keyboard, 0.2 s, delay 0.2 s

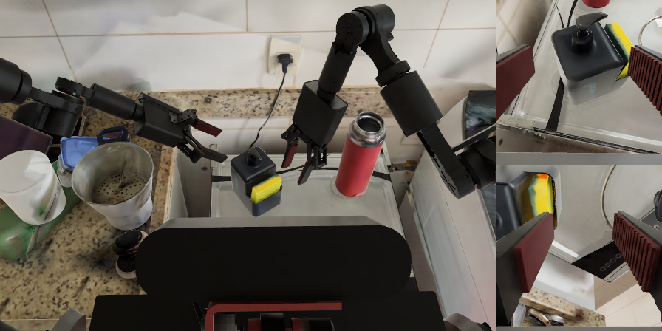R 95 808 630, -22 97 -12, 59 3 -81, 49. L -80 794 698, 73 66 16, 20 3 -98, 73. Camera 941, -1 78 63, 100 2 0

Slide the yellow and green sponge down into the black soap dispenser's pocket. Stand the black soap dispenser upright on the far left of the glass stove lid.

esc
